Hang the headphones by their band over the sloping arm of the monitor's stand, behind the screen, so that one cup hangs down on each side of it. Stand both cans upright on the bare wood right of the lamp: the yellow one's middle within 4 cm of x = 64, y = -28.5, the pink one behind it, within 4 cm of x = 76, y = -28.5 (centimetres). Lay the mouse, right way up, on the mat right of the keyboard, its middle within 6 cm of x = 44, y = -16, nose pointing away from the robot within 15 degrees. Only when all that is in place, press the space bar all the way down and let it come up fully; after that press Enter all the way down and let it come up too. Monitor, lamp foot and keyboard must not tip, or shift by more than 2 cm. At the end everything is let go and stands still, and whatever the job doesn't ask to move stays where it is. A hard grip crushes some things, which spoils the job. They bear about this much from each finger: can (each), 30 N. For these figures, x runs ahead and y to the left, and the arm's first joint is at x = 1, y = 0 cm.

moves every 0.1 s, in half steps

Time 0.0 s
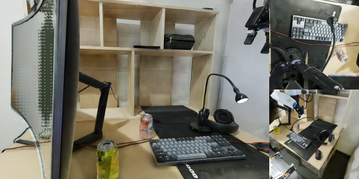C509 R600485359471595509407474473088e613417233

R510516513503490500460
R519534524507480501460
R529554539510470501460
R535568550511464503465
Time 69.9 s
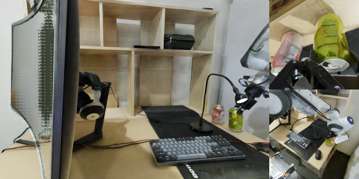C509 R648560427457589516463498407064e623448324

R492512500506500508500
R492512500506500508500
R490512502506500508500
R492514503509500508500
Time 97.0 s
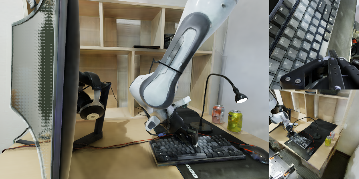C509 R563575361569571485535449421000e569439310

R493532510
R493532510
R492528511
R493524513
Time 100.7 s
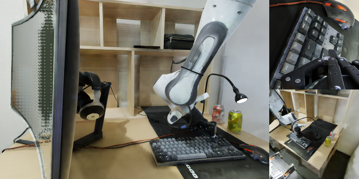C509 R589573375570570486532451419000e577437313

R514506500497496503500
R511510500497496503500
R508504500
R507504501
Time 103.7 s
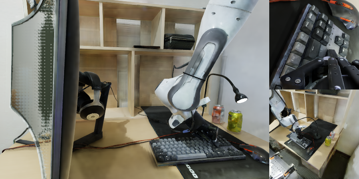C509 R590578375570570486534450420000e577440315

R476418493
R455408490
R439404480
R433412472494500500540
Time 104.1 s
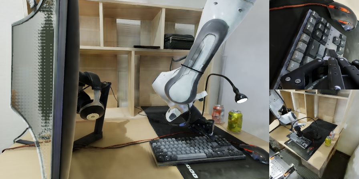C509 R587572377569571489535453419000e578437313

R434422467492502500540
R443434467492502500540
R460446470492502500540
R470450471492502500540
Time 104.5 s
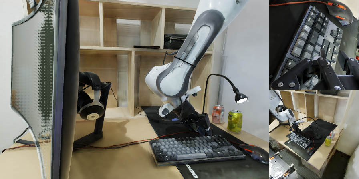C509 R579567376569571489536453419030e576435310

R473452471492504500540
R473452471493504499540
R471450472493502499539
R473452471493502499530
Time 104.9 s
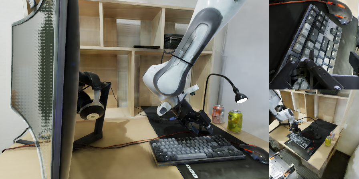C509 R576565376569571489536453420071e576435310

R474452469493504499521
R474452469492504500512
R475454471492504500500
R480456472493504499500
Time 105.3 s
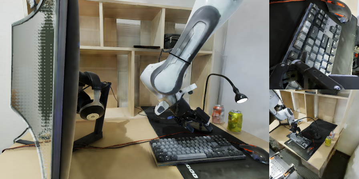C509 R574564376569571489536453420088e575435309

R485458472493504499500
R488460472493504499500
R489462471492504500500
R489462471492504500500
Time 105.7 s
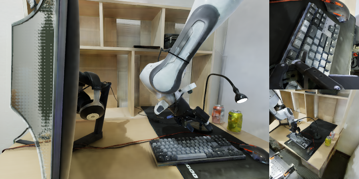C509 R573563375569571488535452420088e575435309

R490466476494502500500
R493474485
R498486490
R503498494
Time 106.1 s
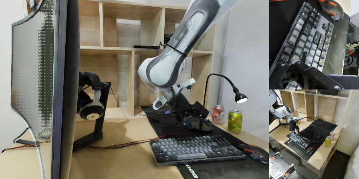C509 R571558373569571486535451420088e575433307

R507506496
R507508498
R506508500
R503506503
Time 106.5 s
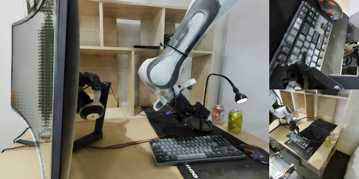C509 R572559372570570486534450421088e575432306

R503504506
R502504507
R500504506
R500504506
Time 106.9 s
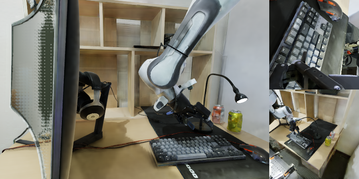C509 R572559372570570485534450421088e575432306

R497504506
R499502504
hold
hold
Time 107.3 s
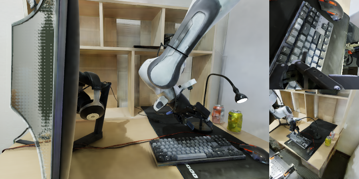C509 R572559372569571486535450421088e575432306

hold
hold
hold
hold
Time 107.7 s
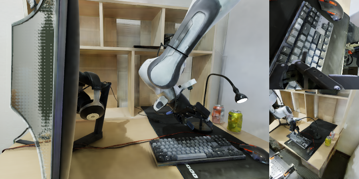C509 R572559372569571486535450421088e575432306

hold
hold
hold
hold
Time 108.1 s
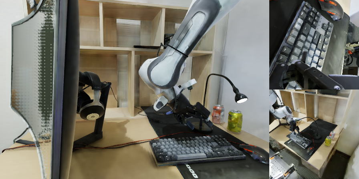C509 R572559372569571486535450421088e575432306

hold
hold
hold
hold
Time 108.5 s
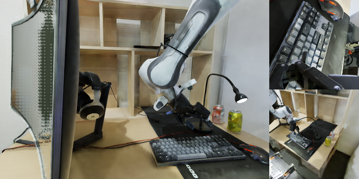C509 R572559372569571486535450421088e575432306

done
